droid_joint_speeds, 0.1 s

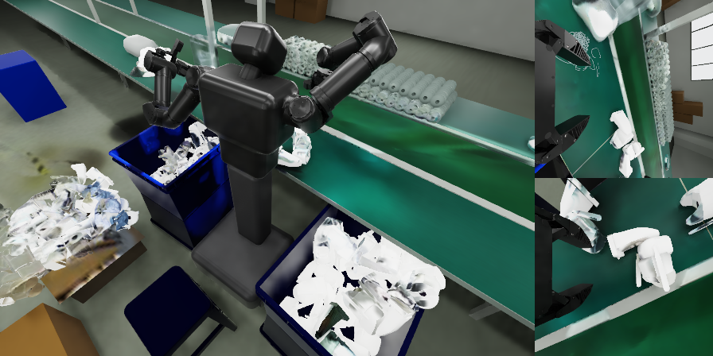R joints 43 -153 -45 -118 -140 56 -20, 338 -140 128, 4 -5 -100, 82 -58 6, 73. L joints 24 34 75 -121 3 49 -96, 264 555 215, 73 -38 -57, -46 -89 0, 94. Camera -641 -521 847, 56 39 -73, 57 -82 0

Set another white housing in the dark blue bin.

[0.26, -0.50, -0.43, 0.27, 0.29, 0.08, 0.40, 0.22, 0.00, 0.00, 0.00, 0.00, 0.00, 0.00, 0.00, 0.00]
